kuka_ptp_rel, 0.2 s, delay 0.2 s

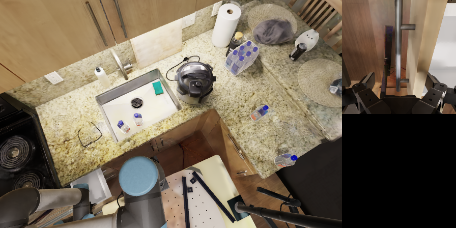R joints -103 2 98 -170 -97 -17, -16 383 121, 4 -35 -94, 100 8 1, 85. Camera -81 -73 1458, 33 -15 -93, -41 -91 0

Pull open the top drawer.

PTP_REL {A1 -1.95, A2 -4.03, A3 3.92, A4 -0.06, A5 -0.66, A6 -1.85}
GRIP(85.0)
